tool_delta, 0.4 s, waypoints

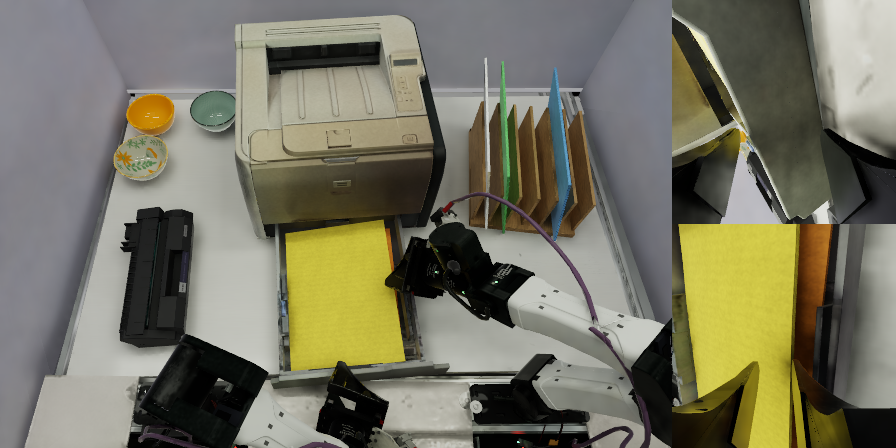R 115 874 378, -53 67 52, 81 58 8, 26. L 12 906 192, 27 55 79, -19 84 -52, 65. Camera 958, 0 87 50, 100 0 0

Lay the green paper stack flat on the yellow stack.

R582512424465501480501 L503513494494502497498
